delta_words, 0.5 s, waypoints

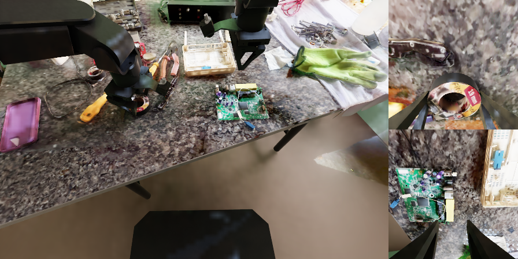R 116 293 375, 0 100 0, -6 0 100, 37. L -158 375 305, -1 100 1, -30 0 -95, 64. Base. Camera 392, -1 86 51, 100 1 0

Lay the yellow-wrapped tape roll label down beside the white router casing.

R left 3 up 15 near 1 tipnear 4 cw 3 tipleft 11 open 11 L right 12 up 32 near 1 tipnear 1 cw 1 tipright 2 close 41 B500500500
